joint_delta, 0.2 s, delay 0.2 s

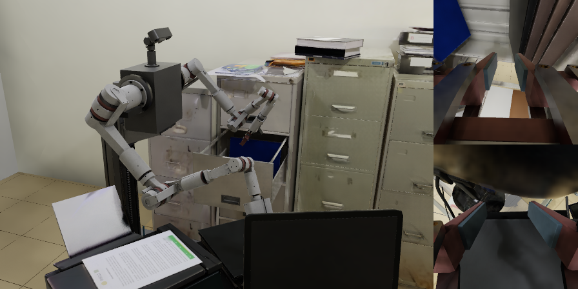R joints 140 -80 -85 -68 -15 92 31, 690 -523 213, 38 -37 -85, -70 -71 0, 56. L joints -125 -74 129 -107 -73 145 -76, 340 348 280, -53 15 -84, -2 -99 -16, 26. Camera 902 -1615 1007, -32 88 -34, 94 34 0

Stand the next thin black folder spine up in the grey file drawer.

R491505501519502468501501 L500500500500500500500501
